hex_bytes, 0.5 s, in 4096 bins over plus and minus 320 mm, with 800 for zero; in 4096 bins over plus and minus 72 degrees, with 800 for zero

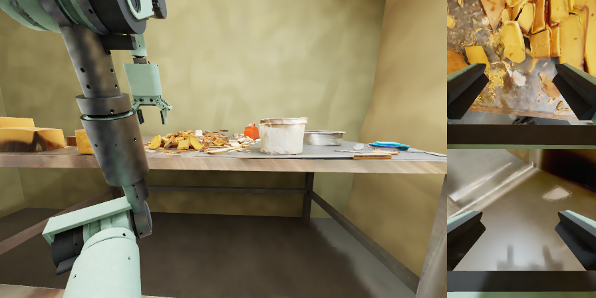R 793 749 151, 54 64 55, 69 3 -72, 75. L -261 -6 574, -2 94 34, 100 0 5, 73. Base. Head 46 10. Camera 97, 0 15 99, 100 0 0

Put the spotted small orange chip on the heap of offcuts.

80080080080080080000081B7D487F79F88C7DB190800800800800800
